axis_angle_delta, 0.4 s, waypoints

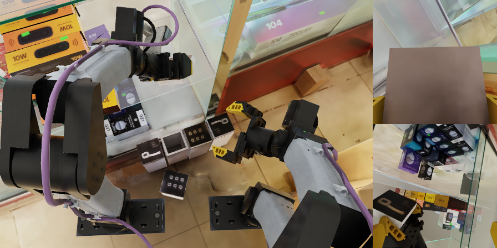R 201 -100 536, 45 70 -55, -89 39 -24, 92. L 365 24 552, 30 -58 -76, -23 -82 53, 80. Camera 2 16 1156, 33 -3 -94, -4 -100 2

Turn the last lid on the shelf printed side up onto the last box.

right position: 0.2 2.1 0.7; rotation: 0.57 0.20 0.80 5.9; gripper: 9.3
left position: -6.0 -1.7 2.2; rotation: -0.34 0.72 0.61 39.7; gripper: 6.2
